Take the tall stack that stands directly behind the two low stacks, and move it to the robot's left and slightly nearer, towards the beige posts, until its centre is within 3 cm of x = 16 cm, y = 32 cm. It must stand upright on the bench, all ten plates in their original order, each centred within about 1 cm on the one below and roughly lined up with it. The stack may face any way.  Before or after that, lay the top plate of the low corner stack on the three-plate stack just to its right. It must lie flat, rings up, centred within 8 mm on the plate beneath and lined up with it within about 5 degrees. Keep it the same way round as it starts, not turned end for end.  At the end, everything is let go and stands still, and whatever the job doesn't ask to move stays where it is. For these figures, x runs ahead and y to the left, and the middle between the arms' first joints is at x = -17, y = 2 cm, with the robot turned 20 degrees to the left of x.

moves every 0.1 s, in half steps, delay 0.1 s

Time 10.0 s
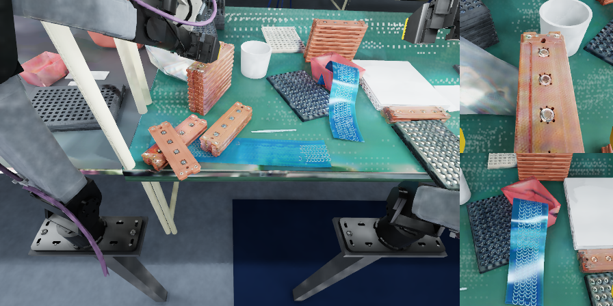C550 R599547366501553585600500498093 L483578407538550577590500456088

L511550495504498499500
L508540497506498499500
L506538499506496499500
L504544497504498499500
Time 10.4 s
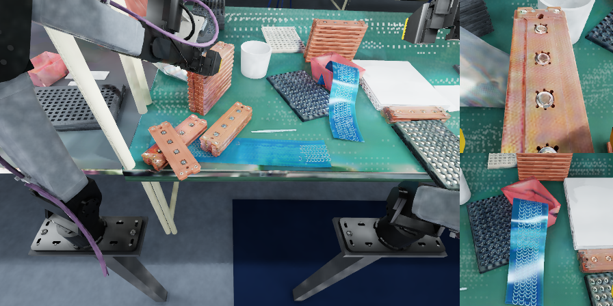C550 R599547366501553585600500498093 L484585407539550577590499455088

L505546495
L503536494
L503530494
L503526492
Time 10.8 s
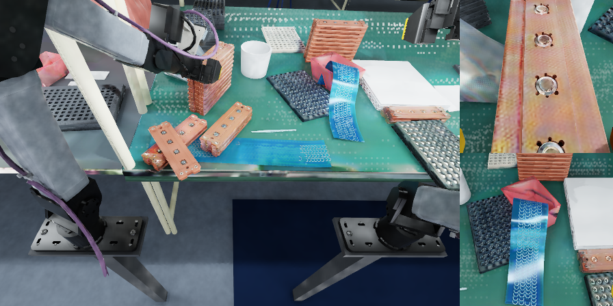C550 R599547366501553585600500498093 L484591407539550577590499455088

L503530492
L501532490
L501532490500496500500
L501530488498496502500
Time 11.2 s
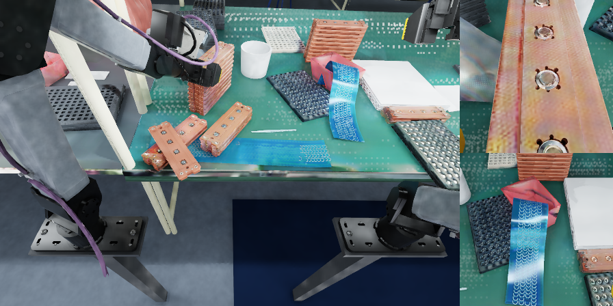C550 R599547366501553585600500498093 L484593407539550578590500455088

L501528488
L501524488
L501522488
L501520488
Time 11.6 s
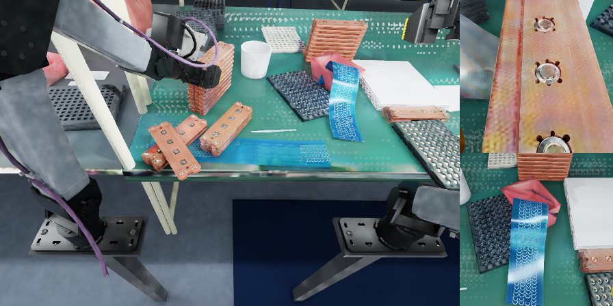C550 R599547366501553585600500498093 L484594407539550577590499455088

L501520488
L501520488
L501516492
L498508498
hold
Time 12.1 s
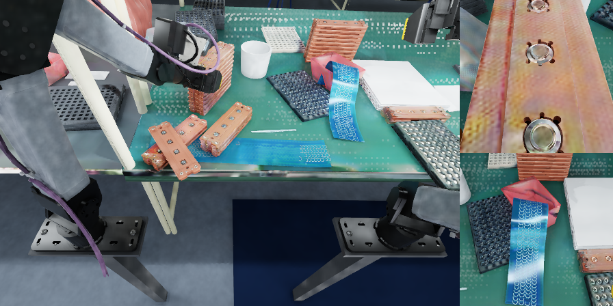C550 R599547366501553585600500498093 L485597405538551577590500456088

hold
hold
hold
hold
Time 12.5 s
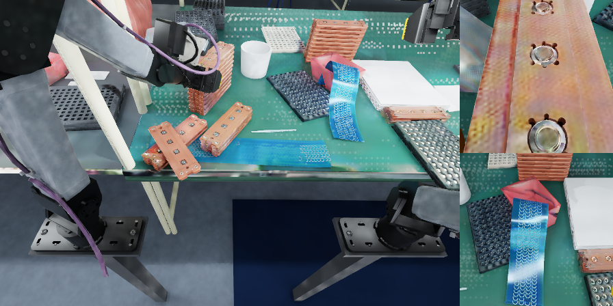C550 R599547366501553585600500498093 L484597406537550578590500457088

L500500498500502500460
L500500498500502500460
L500500500500502500460
L498500500500500500460
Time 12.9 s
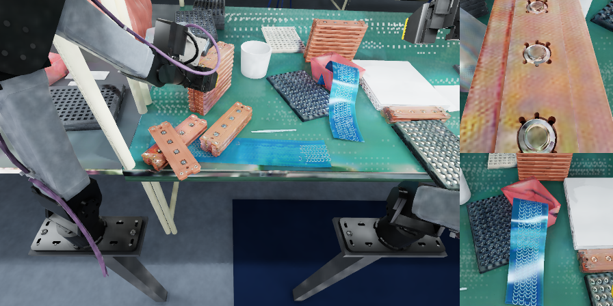C550 R599547366501553585600500498093 L485597405538550578590500457060

L498500500500500500460
L500500500500502500460
L500488500
L502478502502500498490
L504448502508500497490
L505420507513500494490
L505382511519500492490
L504346513526500489490
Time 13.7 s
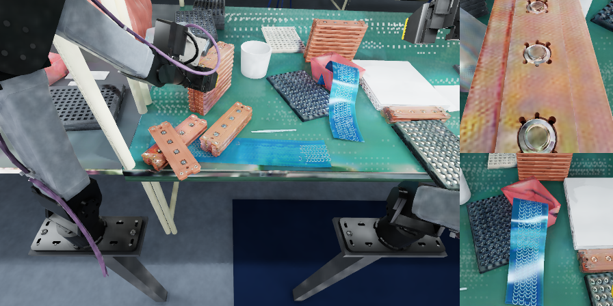C550 R599547366501553585600500498093 L485597405537551578590500457060

L508314513532500484490
L514286514543500479490
L529270496554502472490
L541256475563502466490
